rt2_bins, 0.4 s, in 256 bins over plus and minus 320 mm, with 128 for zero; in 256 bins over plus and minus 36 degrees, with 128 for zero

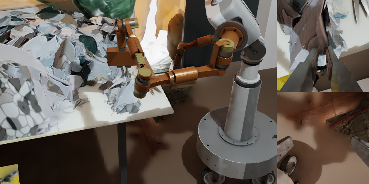R 450 -436 -444, 22 1 -98, 2 -100 0, 84. L 712 311 156, -8 3 -100, -100 3 8, 9. Base. Camera 561 2224 1528, 3 -79 -61, -100 -4 0

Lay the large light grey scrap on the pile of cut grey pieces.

0 128 128 128 128 128 128 1 126 129 126 128 128 128 255 128 128 128
